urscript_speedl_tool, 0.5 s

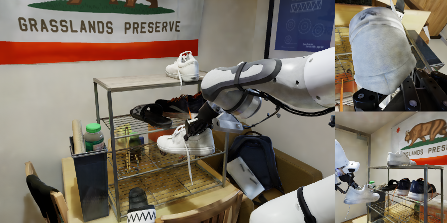R 76 362 868, -53 80 30, -77 -30 -57, 10. Camera 818, 0 29 96, 100 0 0

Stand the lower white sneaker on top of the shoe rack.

speedl(in_tool([-0.056, 0.085, -0.219, 0.02, -0.22, 0.07]), a=5)
rq_move(255)
